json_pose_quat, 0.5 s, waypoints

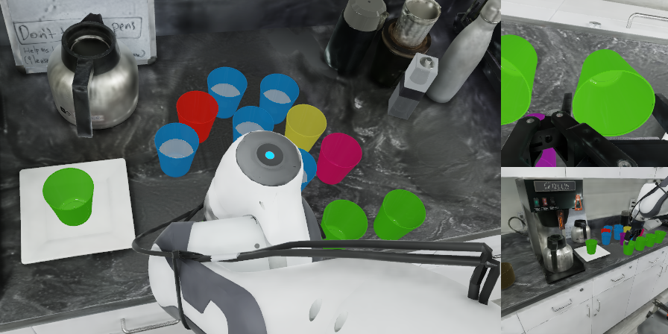R 503 16 82, 17 3 -98, -14 99 0, 79. Camera 178 164 854, 49 -26 -83, -24 -96 15
{"arm": {"position": [0.503, 0.016, 0.082], "rotation": [0.087, -0.069, 0.994, 0.008], "gripper": 0.079}}

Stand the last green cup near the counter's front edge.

{"arm": {"position": [0.509, 0.028, 0.119], "rotation": [0.082, -0.067, 0.994, 0.007], "gripper": 0.088}}
